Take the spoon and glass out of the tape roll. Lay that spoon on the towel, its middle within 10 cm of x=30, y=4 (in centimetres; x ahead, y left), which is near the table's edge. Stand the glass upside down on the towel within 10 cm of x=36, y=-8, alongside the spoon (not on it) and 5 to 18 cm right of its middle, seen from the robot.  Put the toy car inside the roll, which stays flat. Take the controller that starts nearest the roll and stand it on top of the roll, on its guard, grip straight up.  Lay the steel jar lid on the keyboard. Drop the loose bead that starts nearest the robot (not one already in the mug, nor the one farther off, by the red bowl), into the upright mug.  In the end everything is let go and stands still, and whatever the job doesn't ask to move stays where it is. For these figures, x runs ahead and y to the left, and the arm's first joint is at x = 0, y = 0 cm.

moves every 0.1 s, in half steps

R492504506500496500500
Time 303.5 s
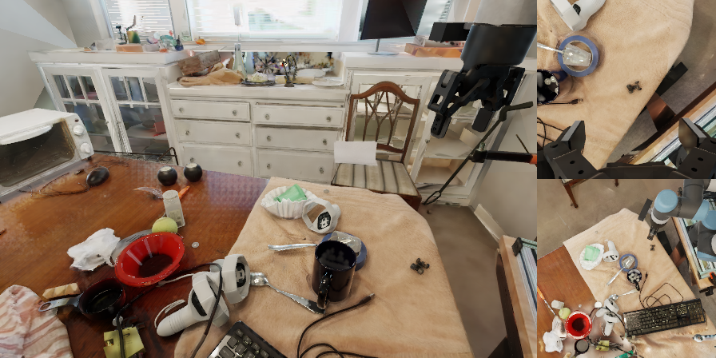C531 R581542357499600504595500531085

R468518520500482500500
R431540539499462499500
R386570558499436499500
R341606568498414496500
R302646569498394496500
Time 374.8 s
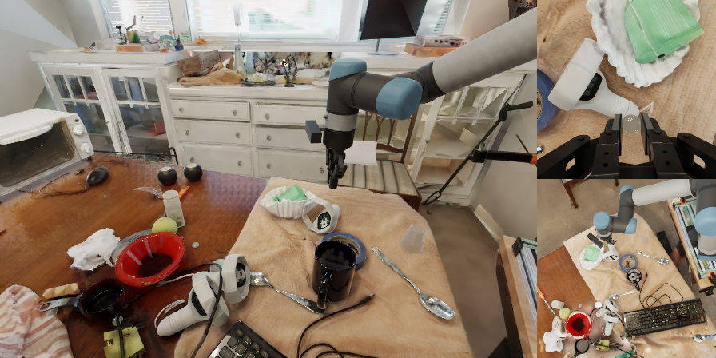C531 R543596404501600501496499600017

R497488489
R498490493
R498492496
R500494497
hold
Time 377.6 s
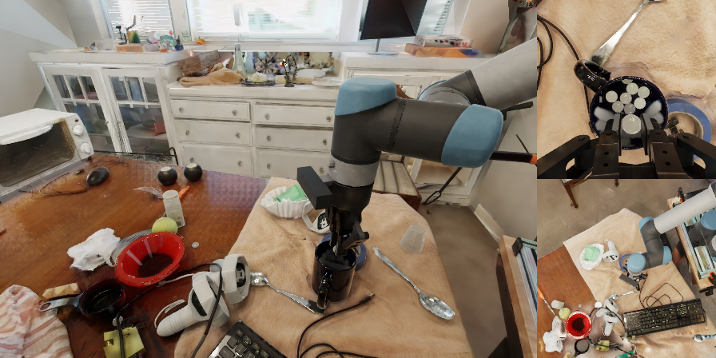C531 R534595343501600500476500597017

R498496493
R498496496
hold
hold
hold
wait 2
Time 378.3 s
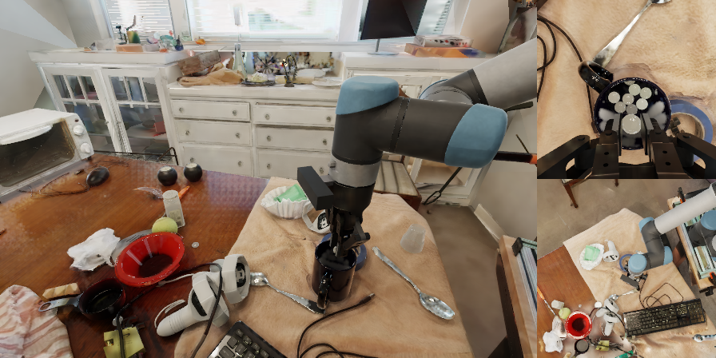C531 R534595342500600500476500597017

R501500501500500500540
R501500501500500500540
R501500501500500500540
R501500501500500500540
R500502500500500500531
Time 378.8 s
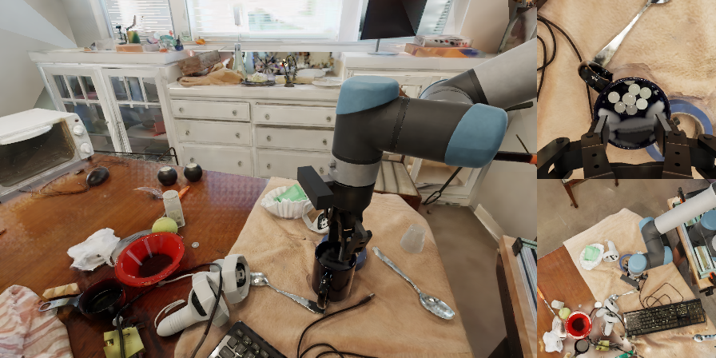C531 R534594342500600500476500597050

R500502500500500500516
hold
hold
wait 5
R489486520494484503500
R479470540489470506500
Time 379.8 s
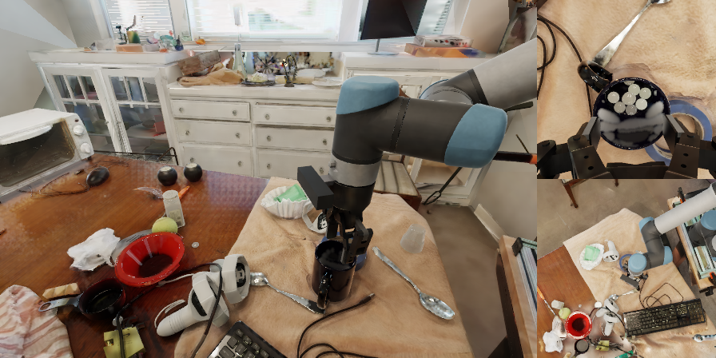C531 R534595342500600500476500597058

R480470539489472506500
R481474532492478506500
R489484520496486504500
R493490510497492503500
R496494507
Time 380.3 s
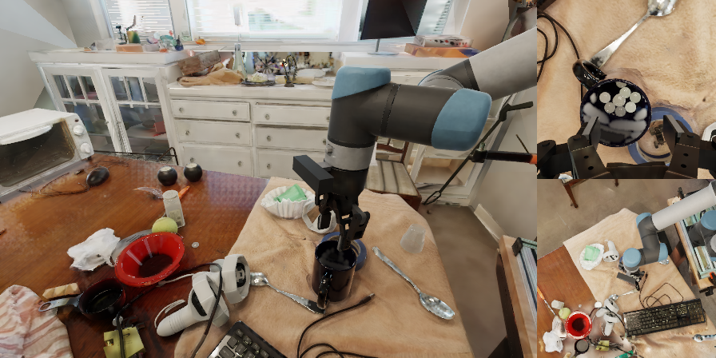C531 R532591347497600495464503593058

R496496504
R497496503
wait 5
R497500500
R486502503499494499500
R469502507496484499500
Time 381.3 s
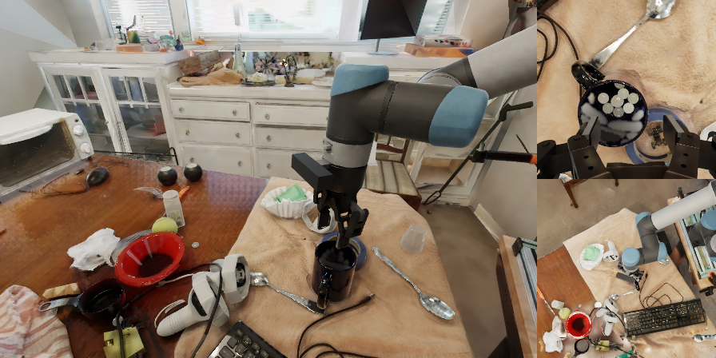C531 R531591348497600495463504593058

R449502510492472500500
R427504514487460502500
R407508517482450502500
R390512521479440505500
R376518524476432505500
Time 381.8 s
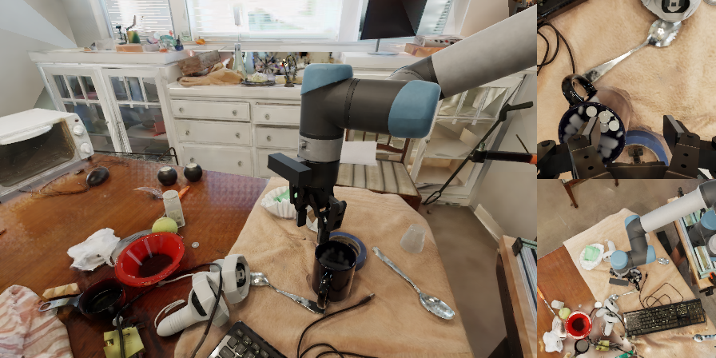C531 R519592350498599487444510582058

R366524526473426508500
R358530526471422511500
R354536525469420515500
R355544524470420518500
R356550522468420522500
